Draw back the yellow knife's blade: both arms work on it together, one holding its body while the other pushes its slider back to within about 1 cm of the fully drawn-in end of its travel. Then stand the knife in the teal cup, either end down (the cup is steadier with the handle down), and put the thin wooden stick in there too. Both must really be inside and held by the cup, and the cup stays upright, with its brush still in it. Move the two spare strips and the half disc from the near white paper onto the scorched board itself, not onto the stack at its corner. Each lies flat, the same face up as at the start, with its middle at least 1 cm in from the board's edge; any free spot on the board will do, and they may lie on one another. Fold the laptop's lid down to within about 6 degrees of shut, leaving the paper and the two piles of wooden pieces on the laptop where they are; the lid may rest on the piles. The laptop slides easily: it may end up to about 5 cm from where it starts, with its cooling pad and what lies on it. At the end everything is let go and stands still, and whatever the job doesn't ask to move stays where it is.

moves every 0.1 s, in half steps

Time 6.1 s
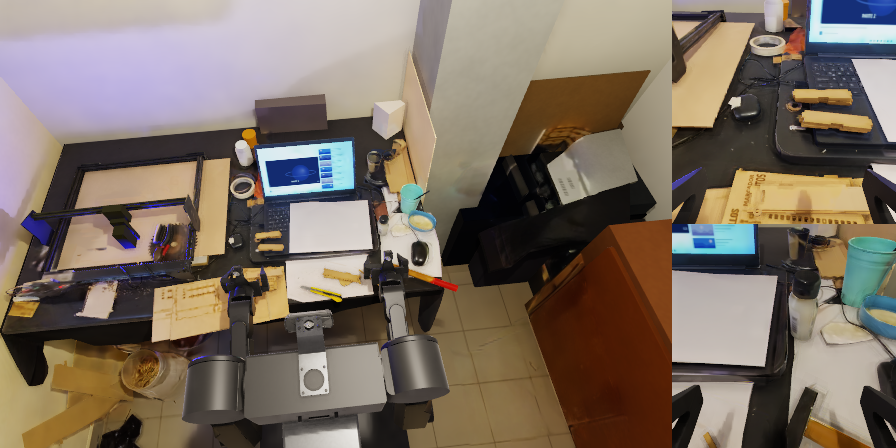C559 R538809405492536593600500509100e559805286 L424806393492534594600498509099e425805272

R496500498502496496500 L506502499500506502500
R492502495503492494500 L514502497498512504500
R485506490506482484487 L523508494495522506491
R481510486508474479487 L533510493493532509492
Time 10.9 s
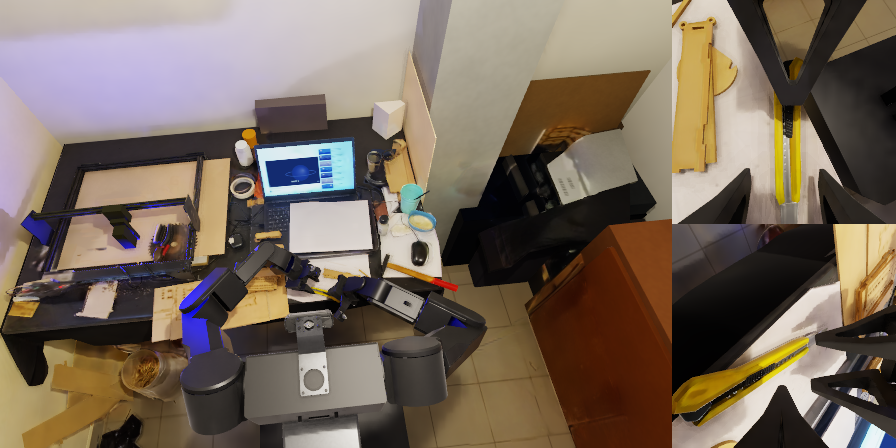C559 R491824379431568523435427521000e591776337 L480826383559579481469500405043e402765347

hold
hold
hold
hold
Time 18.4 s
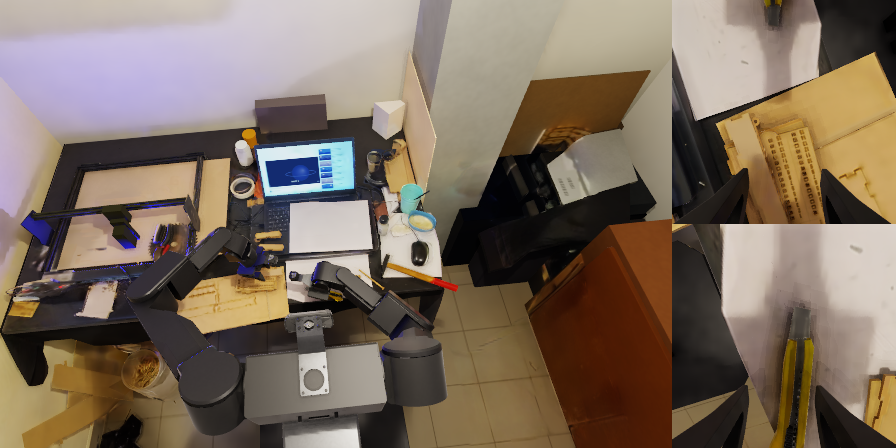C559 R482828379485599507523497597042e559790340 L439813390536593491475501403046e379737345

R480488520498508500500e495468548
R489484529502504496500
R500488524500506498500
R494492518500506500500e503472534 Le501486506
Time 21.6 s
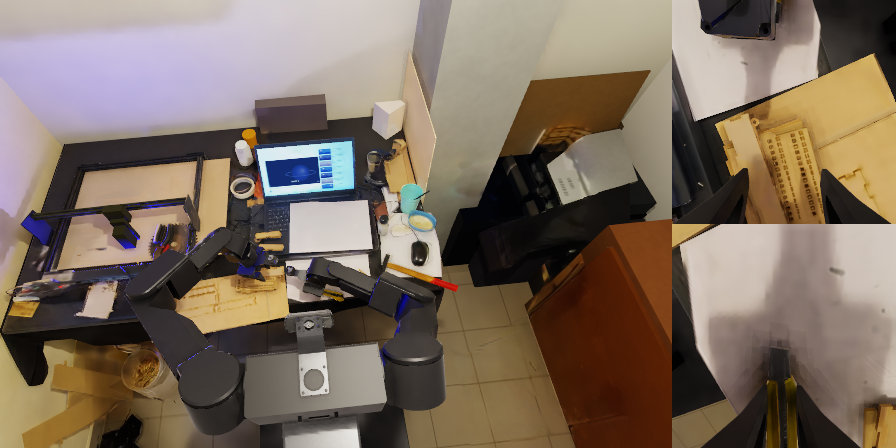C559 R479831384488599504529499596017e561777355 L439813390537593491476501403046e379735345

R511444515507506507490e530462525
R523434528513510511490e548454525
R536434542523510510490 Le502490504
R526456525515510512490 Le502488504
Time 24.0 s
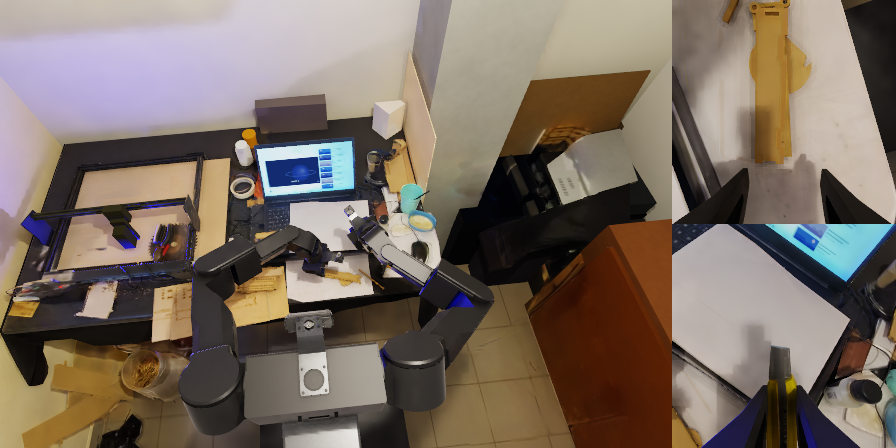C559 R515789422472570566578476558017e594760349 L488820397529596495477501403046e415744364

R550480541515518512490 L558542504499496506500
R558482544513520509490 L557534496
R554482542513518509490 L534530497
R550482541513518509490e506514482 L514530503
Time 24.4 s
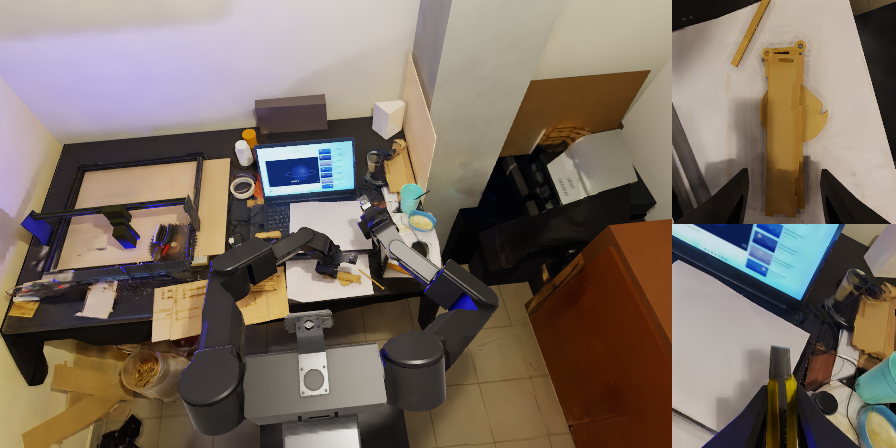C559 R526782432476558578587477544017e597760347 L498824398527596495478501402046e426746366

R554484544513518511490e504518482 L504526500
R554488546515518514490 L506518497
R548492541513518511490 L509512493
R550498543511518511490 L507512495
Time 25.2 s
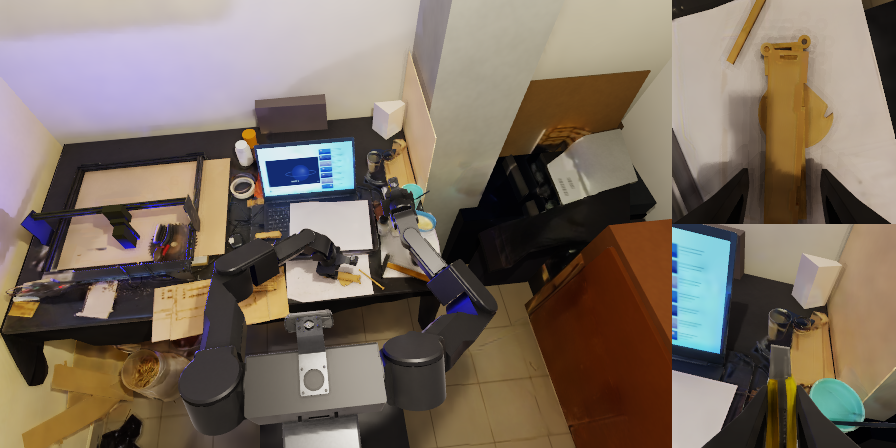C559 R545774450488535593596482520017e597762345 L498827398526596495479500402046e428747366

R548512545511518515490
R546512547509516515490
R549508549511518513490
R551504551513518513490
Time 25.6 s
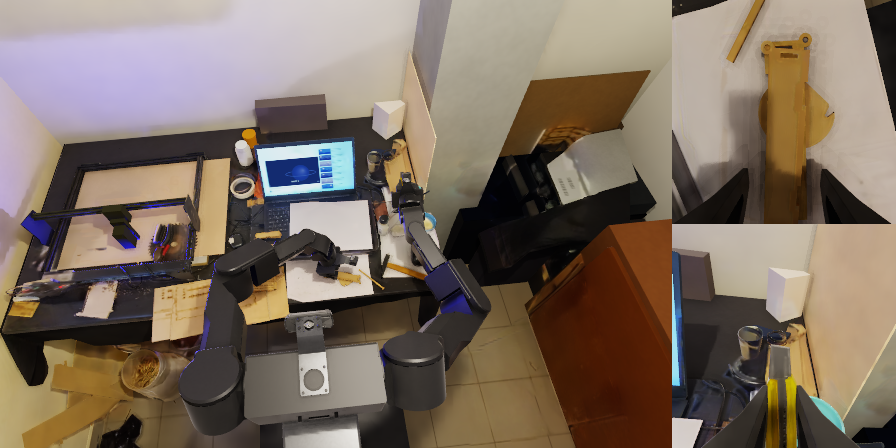C559 R557775461497524597599490505017e594764346 L498827398526596495479500402046e428747366

R541500548511514513490
R534504540507512511490
R527508531505510509490e475510514
R518508526505508507490
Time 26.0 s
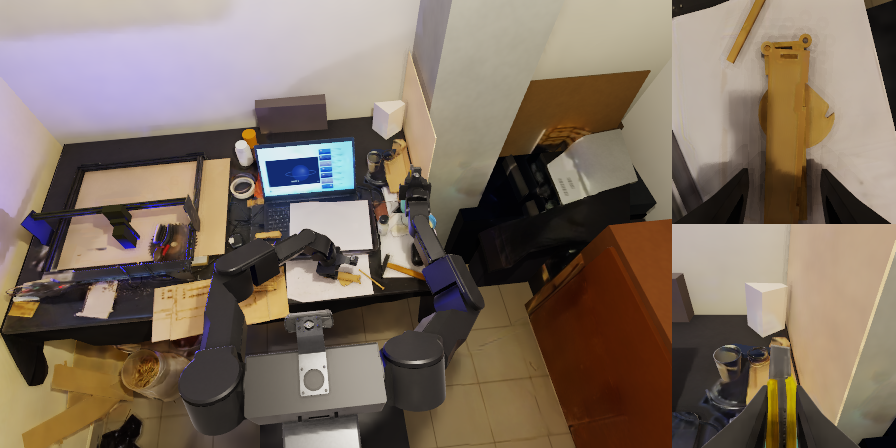C559 R565775468503518598600495497017e591765349 L498827398526596495479500402046e428747366

R512506521505506507490
R506502517504504504490
R507500515502504504490
R503500514501502506490
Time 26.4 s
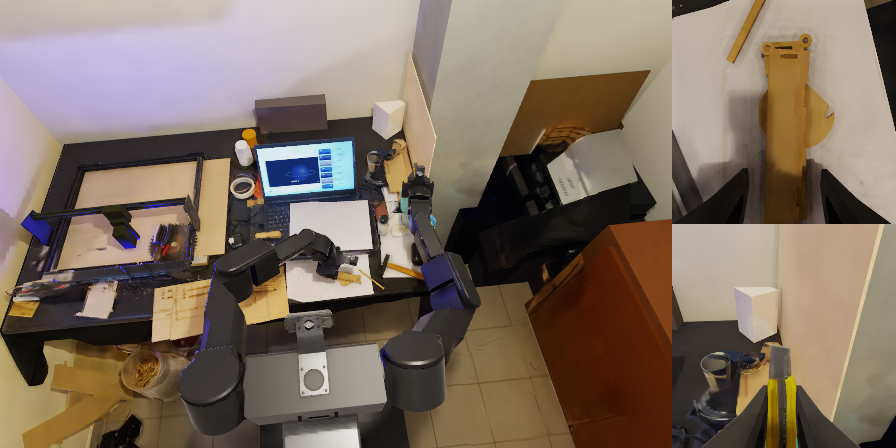C559 R568776471506516599600496494017e589765350 L498827398526596495479500402046e428747366

R501500514503502506490
R503500512503502506490
R503502512502502504490
R499500510
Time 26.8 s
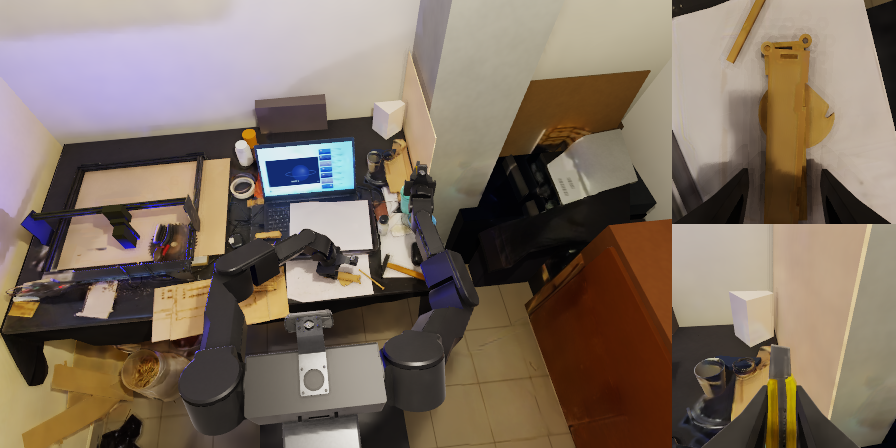C559 R571776472508514599600497493017e588765351 L498827398526596495479500402046e428747366

R491500507
R488498503
R488498503
R488498503
R488498503
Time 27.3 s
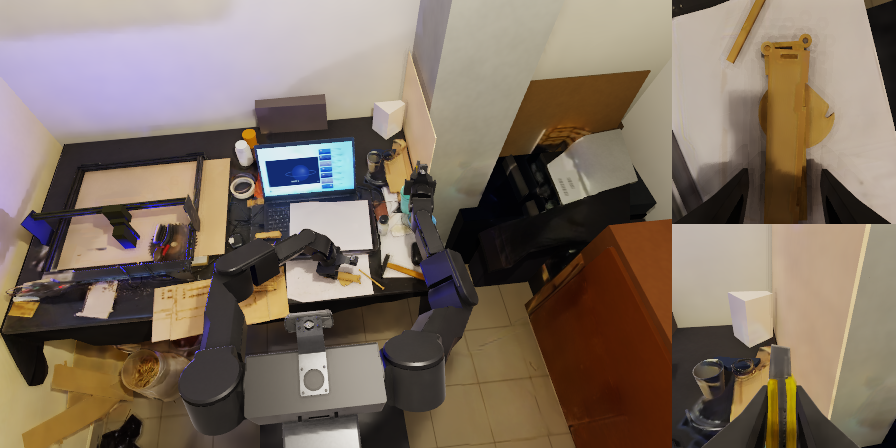C559 R570776473508514599600498493017e587764352 L498827398526596495479500402046e428747366

R490498501
R494498501
hold
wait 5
R500512498 L500504500
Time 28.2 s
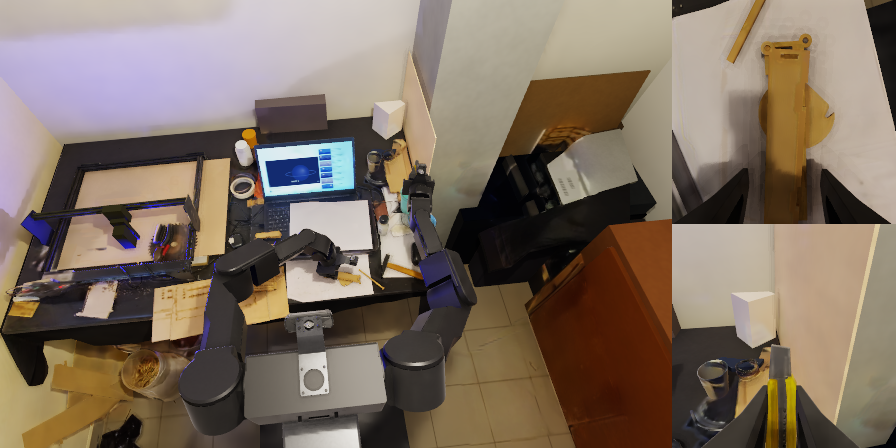C559 R569776473507514599600499493017e586765352 L498827398526596495479500402046e428747365

R500524498 L500508498
R502550496 L498512498
R505570492 L499514494
R507584489 L499514494
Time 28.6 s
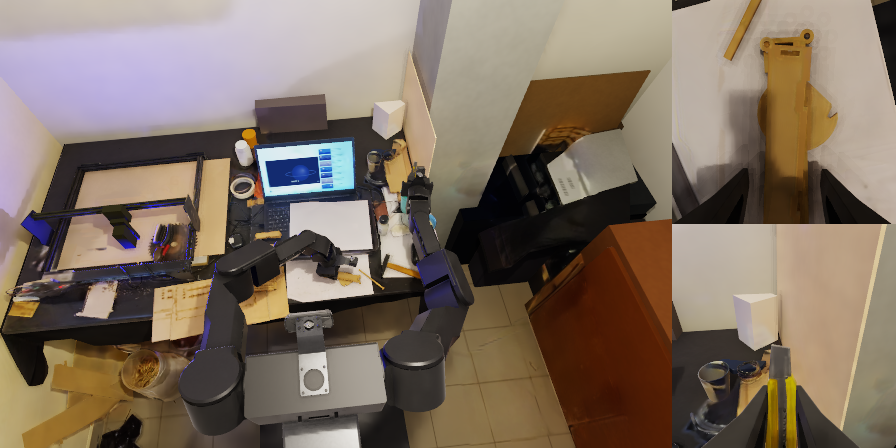C559 R568780474506511599600500494017e585766352 L498829398526596495479501402046e428748365

R509588487494502499490 L500512496
R509568489494502499490 L500508498
R507556491494502499490 L500506498
R505548490 L500508496
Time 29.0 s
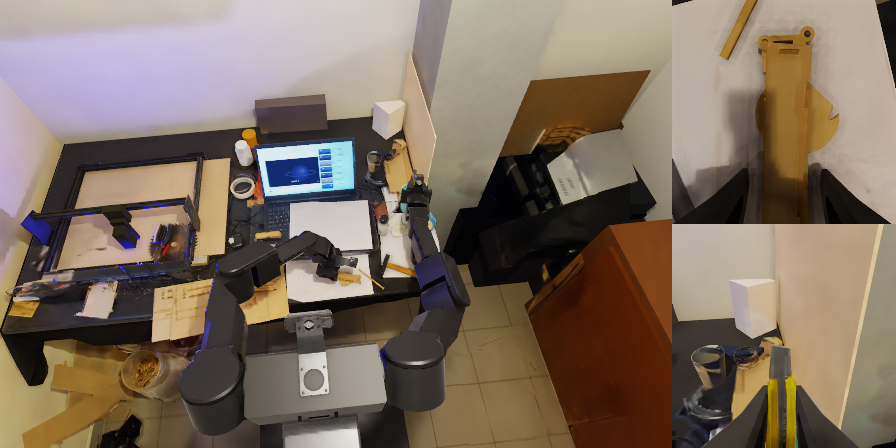C559 R569789473507511599600500493017e583768352 L498830398526596495479501402046e429749365

R503552490 L498508496
R503548490 L500508496
R505544490 L500506498
R505540488 L500506498
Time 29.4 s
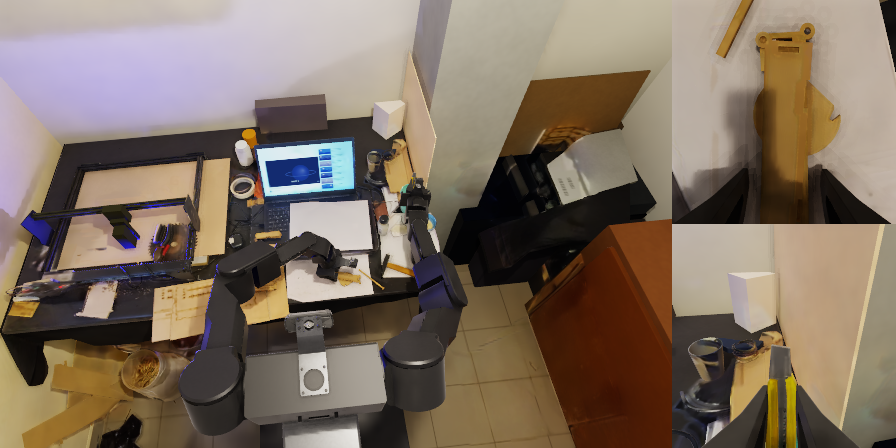C559 R569793473507511599600500493017e581769352 L498831398526596495479501402046e429749365

R503540488 L500506496
R501540490 L500508496
R501542490 L500508498
R503534490 L500506498
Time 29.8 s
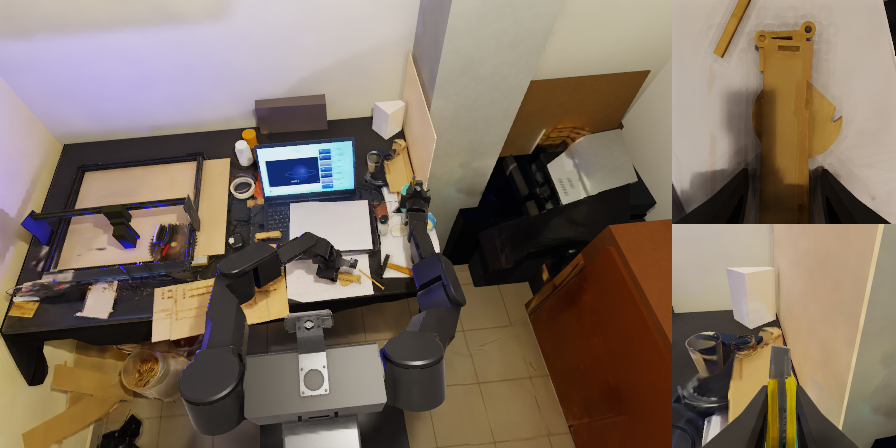C559 R569797473507512599600500493017e580769353 L498832398526596495479501402046e430749365

R503526490 L500504498
R503522490 L500502496
R501520492
R503520492
R503520492
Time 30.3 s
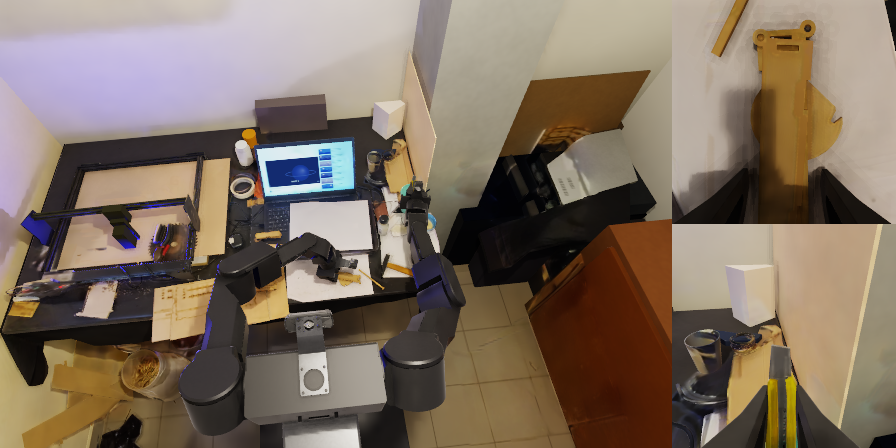C559 R570797473507512599600500492017e580769353 L498832397526596495479501402046e430750365

R501518492
R501512494
R500504498
hold
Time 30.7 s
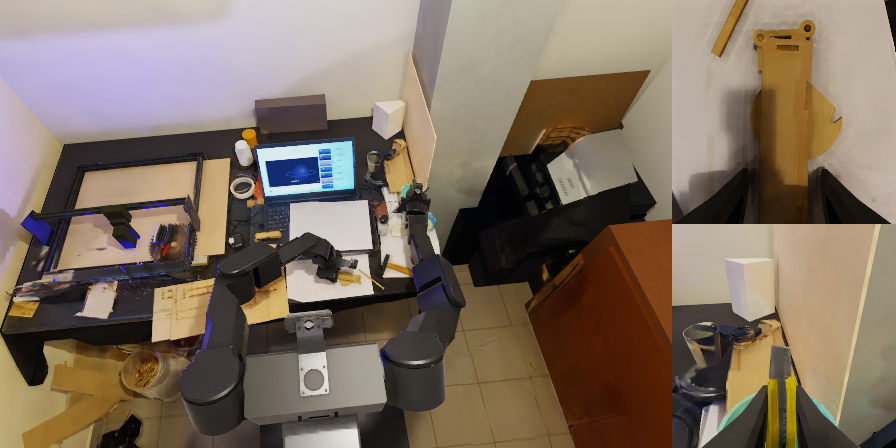C559 R570800472507513599600500492017e580770352 L498832397526596495479500402046e430750365

hold
R502500500500500500519 L500500500500500500460
R502498500500500500519 L500500500500500500460
R502498500500500500516 L500500500500500500469
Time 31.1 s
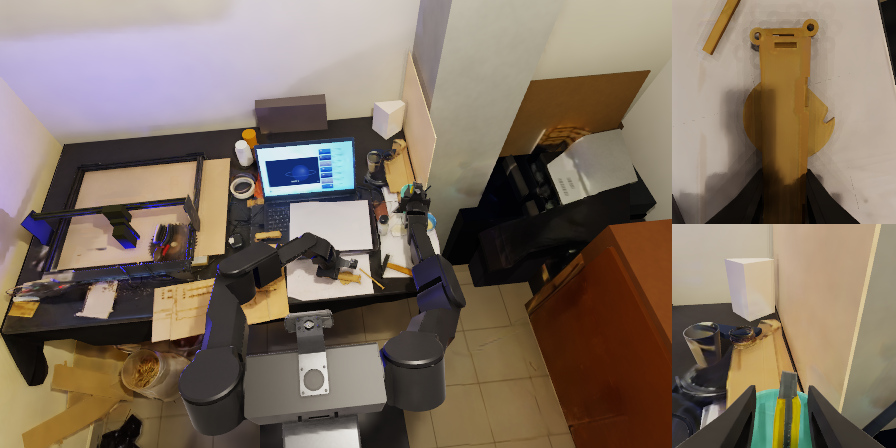C559 R570800472507513599600500493033e580770352 L498832397526596495479500402025e430750365

L500500500500502500476
L500500500500500500476
L498500502500500502476
hold
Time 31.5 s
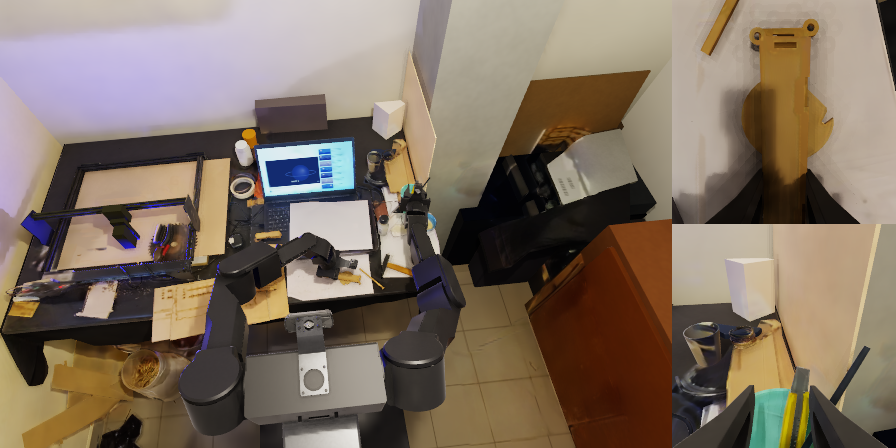C559 R570800472507513599600500493034e581770352 L498832397526596495479500402025e430750365

R499494492 L500492502
R498488482 L502484500
R496478457 L484464498502498500490
R498464443 L470450497502496498490
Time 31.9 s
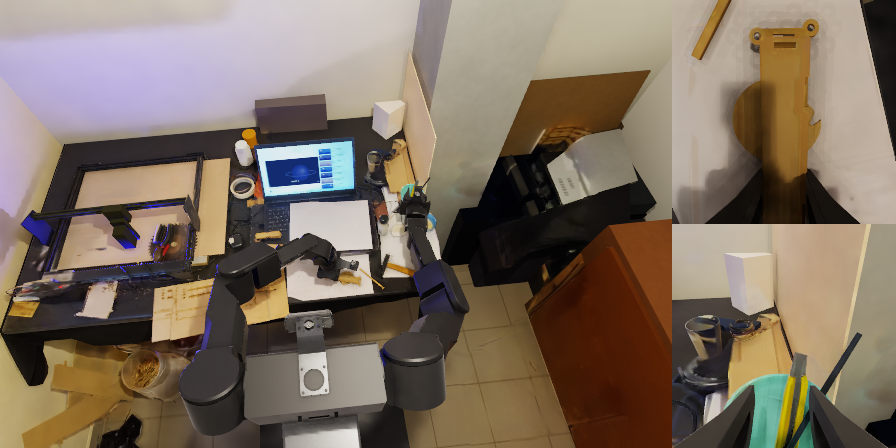C559 R569800468508516598600499492034e583772349 L498831395524597494479499402025e429750365

R491458445502496498500 L444446498502494496490
R484456454500492498500 L431448503502490496490
R483460464500492498500 L436452498502490496490
R481472466497490494500 L438460494502490498490
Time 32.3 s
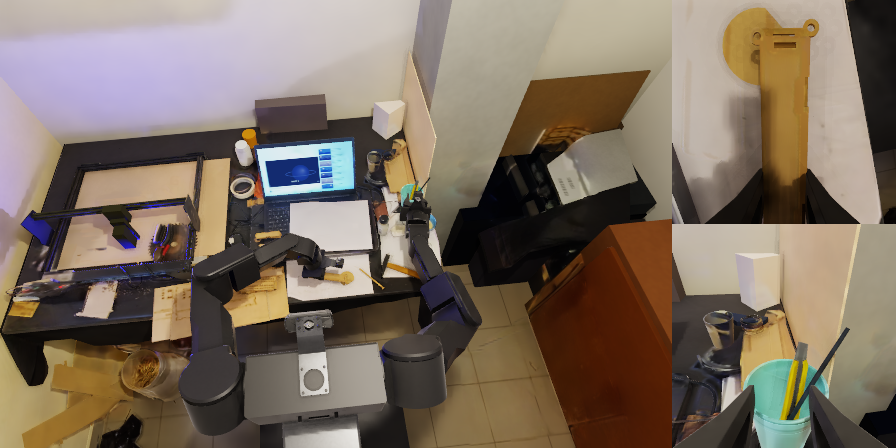C559 R567795458505519598600498495034e591774340 L485824393525597495486499401025e412747361

R477484468489488491500 L437464492502490496490
R475484467487486489500 L430470493502490496490e421496466
R471484469487484489500 L424478493502490498490e424498460
R471488469487484489500 L429488485500488496490
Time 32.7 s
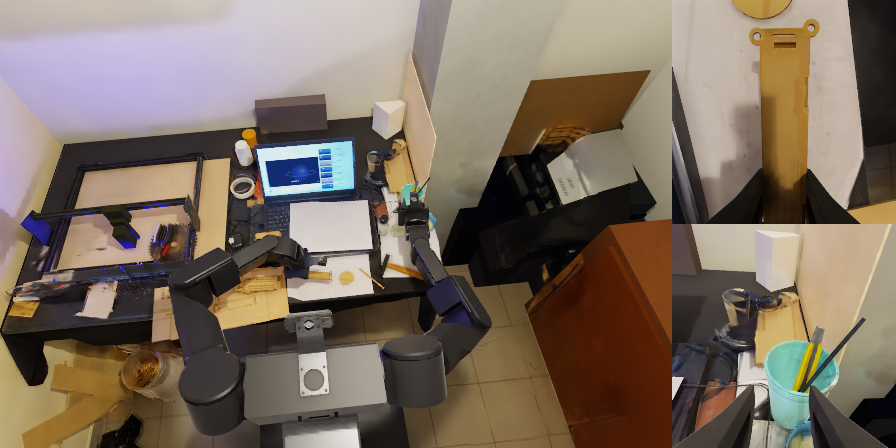C559 R563794452498530595600492504034e596771337 L471820392525597499493501400025e398746356

R473492469485484488500 L426496479500488498490
R471494469485484488500 L423494482500488498490
R471490469485484488500 L423492486500488498490
R471488471485484488500 L425492487500488498490
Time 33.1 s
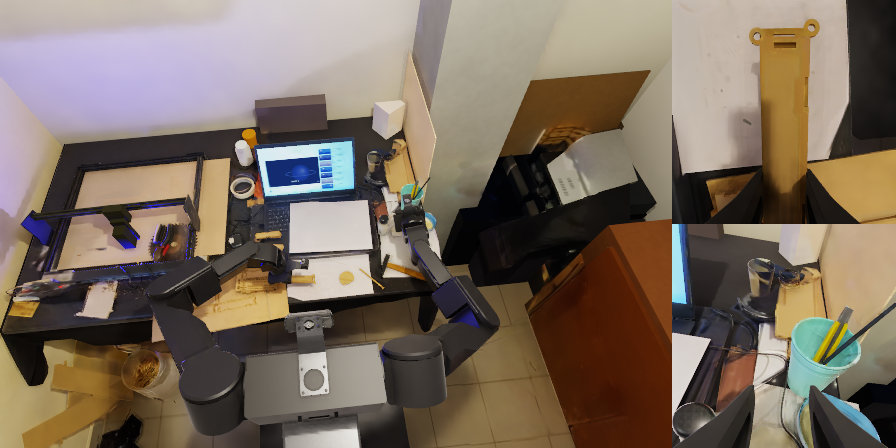C559 R558795446492542590598488515034e599768336 L458820389525597500499500400025e388745349

R471484473487484487500e514486497 L423494484500488498490
R472480475487484489500e512486501 L423494484502488498490
R472476477489486491500 L423494486502488500490
R476474480489486489500 L423494486502488500490
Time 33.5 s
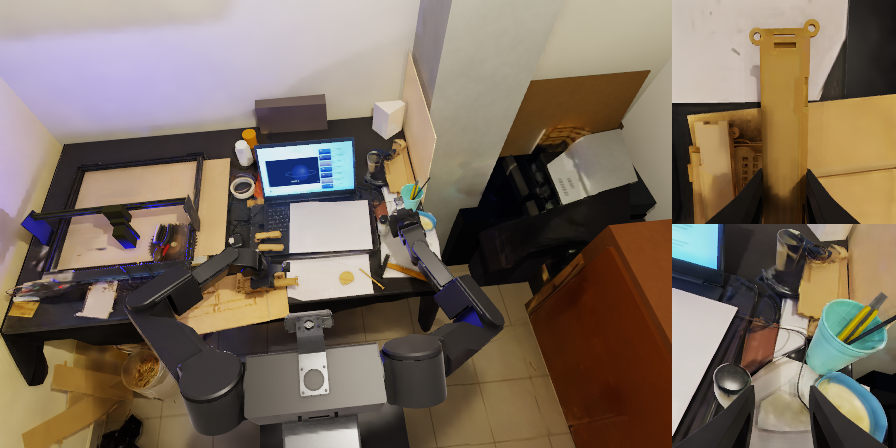C559 R552796440487555582595483527034e601766336 L444820385526597502507500400025e378743341

R472478477487484489500 L423492486502488500490e453494447
R472480477487484491500 L419494486502488500490e455494445
R472480477487486491500 L421494486500486500490
R474480477487486491500 L419494488500486500490
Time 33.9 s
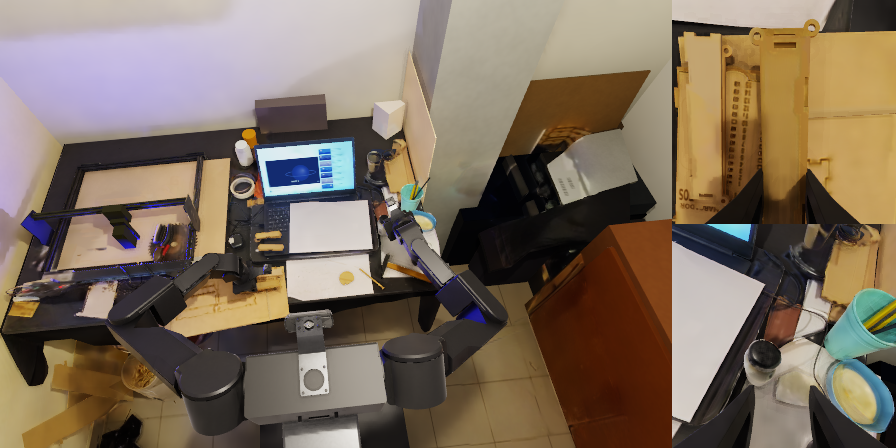C559 R546796433483568572590480540034e603762338 L428820382526596504516500401025e369741330

R470480477487484491500 L423492488502488500490
R472488475487484491500 L417496488502486502490
R474496473487484491500 L417496486502486500490
R475502471485486490500 L415496488502486502490
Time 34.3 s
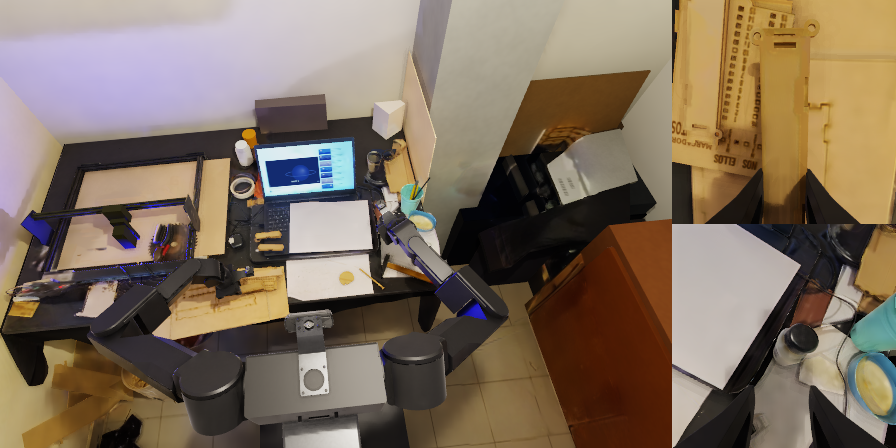C559 R541797428481576562584480551034e603760340 L416820379527596506522500402025e363738323

R475510471485486490500 L411500487500486502490
R471514471487484491500 L411504489500486502490
R469522469485484490500 L408506491502484504490
R463526466483484490500 L413516489502486504490e484500462
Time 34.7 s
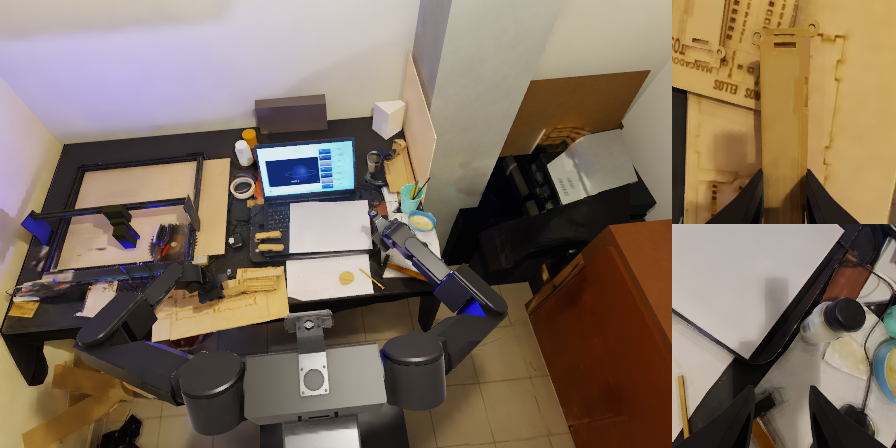C559 R537803420482586547576481562034e602759342 L400821376526596508529500404025e359735316

R457528468483484490500 L417524488500486502490e487506467
R461526472485484492500 L429528491500486500490
R463532468483484492500 L438528496500488504490
R465536464481484490500 L450528497500490504490
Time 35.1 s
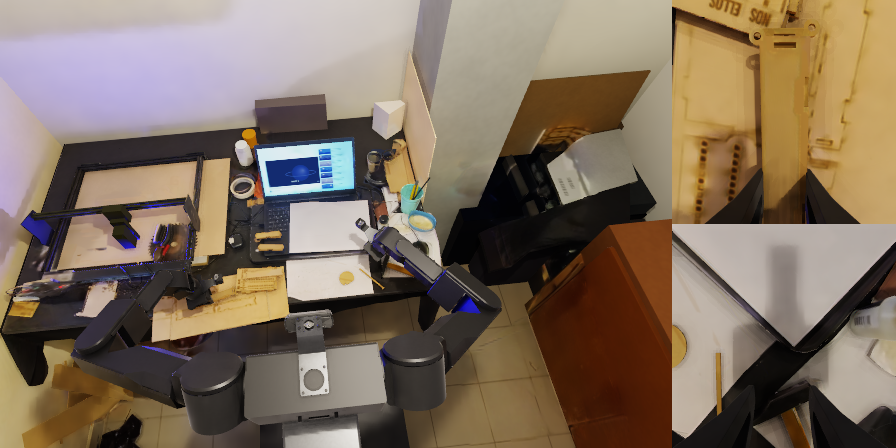C559 R531809413483592535568485572034e599760345 L391827374526596509535500406025e358737313

R470530475485488492500 L464524498502494502490
R466530475485488492500 L478516498
R471532473483486490500 L488510501
R470530477485486490500 L492508503
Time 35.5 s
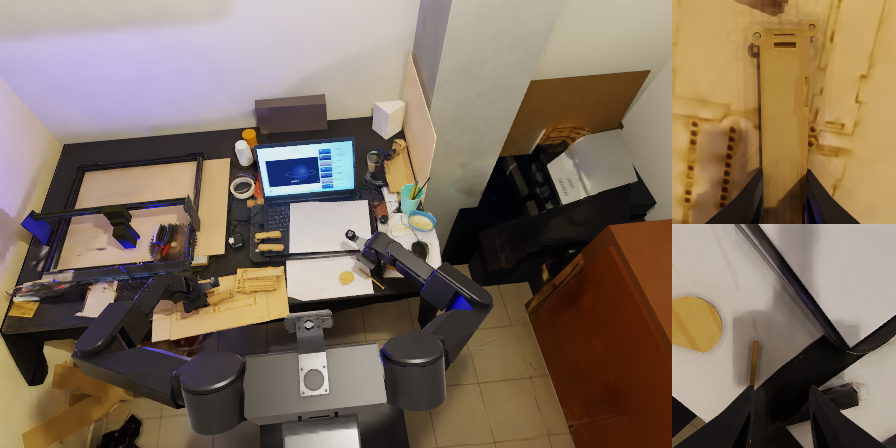C559 R524817404487597519558491581034e594762348 L387831373525596510537500407025e358738312

R477530486487490493500e475490530 L493504505
R484528494489492493500e479484530 L498502504
R494526501491492491500 L498500504
R490522499492494495500 L496500504
